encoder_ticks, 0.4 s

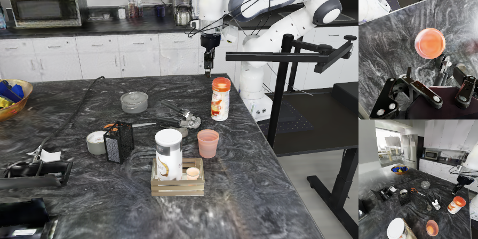R joints -16 -55 38 -148 31 97 25, 267 182 203, -2 0 -100, 39 92 -1, 90. Camera 606 1318 685, -16 -85 -51, -98 19 -1
1870,1419,2483,367,2396,3149,2333,90

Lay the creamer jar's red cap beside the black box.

1884,1329,2486,345,2428,3100,2460,90
